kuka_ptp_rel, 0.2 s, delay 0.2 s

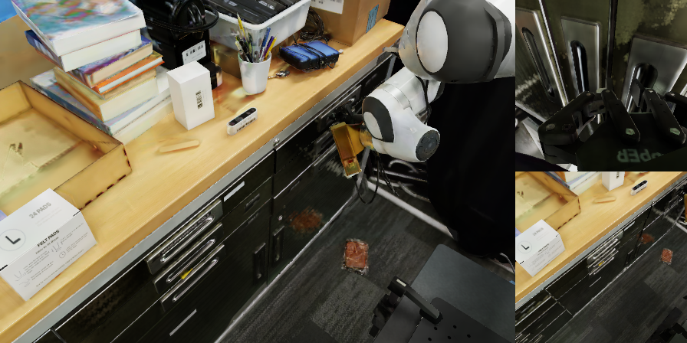R joints -32 53 -7 -99 153 141 -82, 613 -433 205, 83 -30 -47, 50 1 87, 26. Camera 165 355 935, 47 -50 -73, -73 -69 0

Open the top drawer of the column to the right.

PTP_REL {A1 -0.96, A2 -1.04, A3 0.09, A4 -2.31, A5 -0.68, A6 -2.04, A7 -0.35}
GRIP(25.2)
